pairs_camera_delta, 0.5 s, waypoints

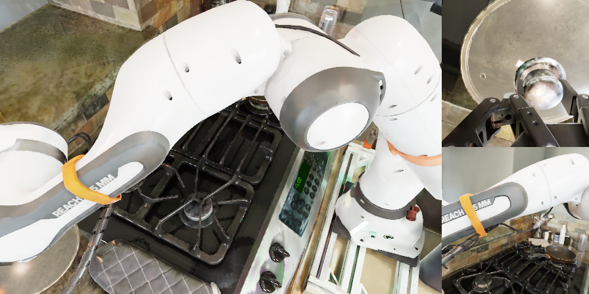R -399 196 580, -18 62 77, 2 78 -62, 44. Camera 685, 0 -61 -79

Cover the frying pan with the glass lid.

position x=+61 y=-80 z=-22 rotation rx=+0.7 ry=+12.6 rz=+15.1 grip=-40
